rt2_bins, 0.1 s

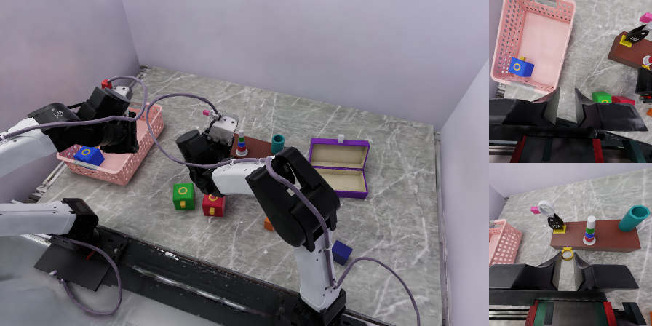R 332 65 109, 93 13 -35, 7 -98 -20, 25. L 224 270 168, 69 19 -70, 28 -96 1, 33. Camera -211 -204 799, 59 21 -78, 33 -95 -1

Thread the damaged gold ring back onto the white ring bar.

0 136 137 126 139 119 117 255 129 127 129 127 127 127 158
